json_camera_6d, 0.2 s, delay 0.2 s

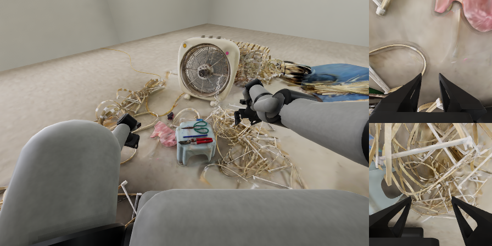R 346 4 758, 0 64 77, 100 -2 2, 89. L -295 134 753, 2 62 79, 96 20 -18, 39. Base. Camera 733, 0 -70 -72
{"right": {"position": [0.346, 0.004, 0.758], "rotation": [-0.025, -0.767, 0.641, 1.000, -0.018, 0.018], "gripper": 0.089}, "left": {"position": [-0.295, 0.134, 0.753], "rotation": [0.272, -0.762, 0.588, 0.962, 0.202, -0.184], "gripper": 0.039}, "base": [0.000, 0.000, 0.000]}

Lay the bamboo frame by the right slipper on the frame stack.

{"right": {"position": [0.346, 0.004, 0.758], "rotation": [-0.025, -0.767, 0.641, 1.000, -0.017, 0.018], "gripper": 0.089}, "left": {"position": [-0.306, 0.142, 0.756], "rotation": [0.236, -0.764, 0.601, 0.972, 0.170, -0.165], "gripper": 0.040}, "base": [0.000, 0.000, 0.000]}
